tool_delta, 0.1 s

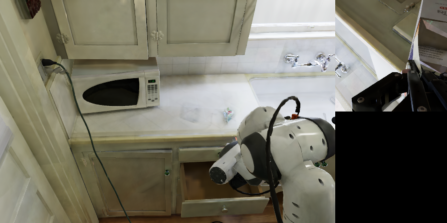R 355 1022 779, 51 52 68, -71 71 -2, 4. Camera 1064, 0 69 73, 100 0 0

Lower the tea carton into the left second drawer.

R527527526496502502496
